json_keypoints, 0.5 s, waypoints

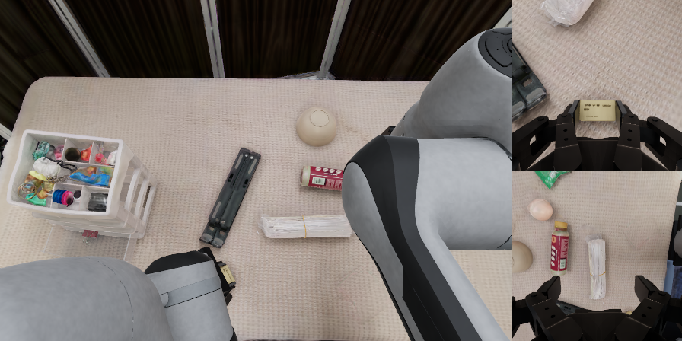R 333 -250 307, 0 0 -100, -100 2 0, 85. L 220 38 30, 23 -41 -89, -87 -49 0, 40. Camera 156 -45 839, 37 1 -93, -1 -100 -1
{"right": {"points": [332.7, -249.5, 427.1, 385.5, -250.4, 307.3, 280.6, -248.7, 307.0]}, "left": {"points": [192.6, 87.2, 135.8, 193.5, 23.8, 29.6, 245.8, 53.2, 29.4]}}

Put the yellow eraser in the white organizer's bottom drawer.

{"left": {"points": [209.4, 238.9, 203.0, 258.5, 209.7, 96.9, 267.2, 228.1, 97.9]}}
